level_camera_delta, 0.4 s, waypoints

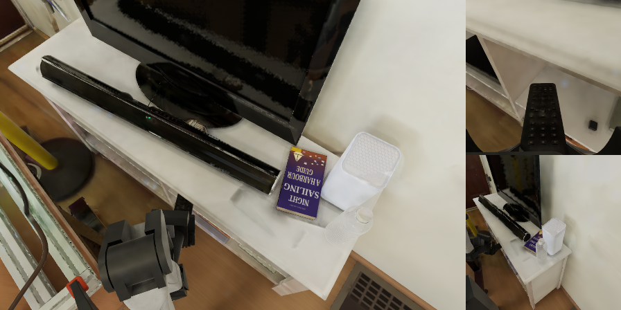R -136 880 223, 5 51 86, 100 0 -6, 52. Camera 777, 2 89 46, 100 -2 0

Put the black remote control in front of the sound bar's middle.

R447425484509439502459
